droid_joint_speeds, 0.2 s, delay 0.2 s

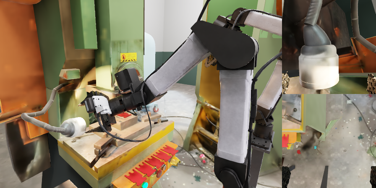R joints -13 76 99 -85 -7 -12, 271 -270 310, 47 1 -88, 1 -100 -1, 94. L joints 4 95 51 17 -37 -78, 441 362 161, 67 65 -36, 56 -13 82, 93. Camera -42 617 384, 65 -71 -26, -74 -67 0

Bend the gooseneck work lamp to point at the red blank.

[0.00, 0.00, 0.00, 0.00, 0.00, 0.00, 0.00, -0.10, -0.16, -0.08, -0.12, -0.08, -0.06, 0.00]
